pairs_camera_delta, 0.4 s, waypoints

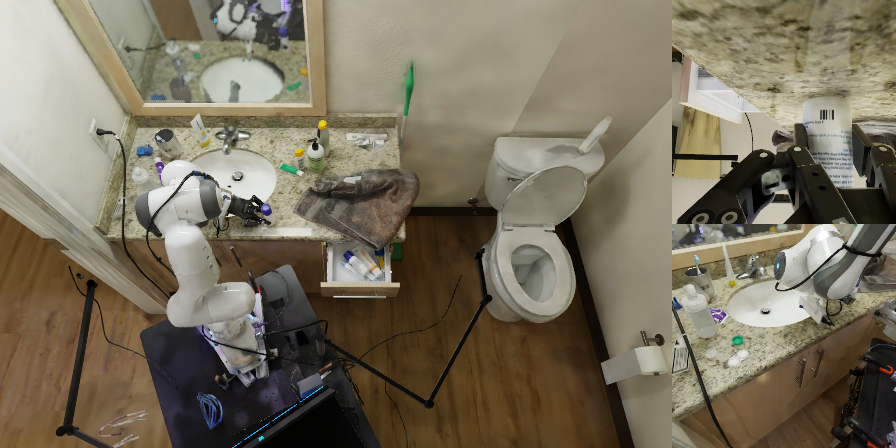R -263 -22 1687, 86 35 37, 15 -87 47, 35. Camera 1518, 0 -46 -89

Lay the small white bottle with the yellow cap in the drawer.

position x=+2 y=+1 z=+3 rotation rx=+0.6 ry=-0.3 rz=-0.1 grip=+27
